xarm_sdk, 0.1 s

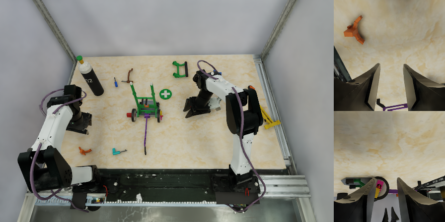R 331 -112 53, -13 28 -95, -97 -22 7, 34. L 224 353 117, 9 29 -95, 99 -13 5, 39. Camera -158 -46 946, 49 4 -87, 1 -100 -4
right.set_servo_cartesian([331.1, -112.0, 52.7, 175.8, 17.2, -78.7])
right.set_gripper_position(327)
left.set_servo_cartesian([224.5, 353.0, 116.8, 176.8, -17.6, 83.4])
left.set_gripper_position(377)

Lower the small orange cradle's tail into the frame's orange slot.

right.set_servo_cartesian([331.1, -112.0, 52.7, 175.7, 17.2, -78.8])
right.set_gripper_position(331)
left.set_servo_cartesian([189.9, 373.0, 119.0, 178.5, -23.8, 81.1])
left.set_gripper_position(381)
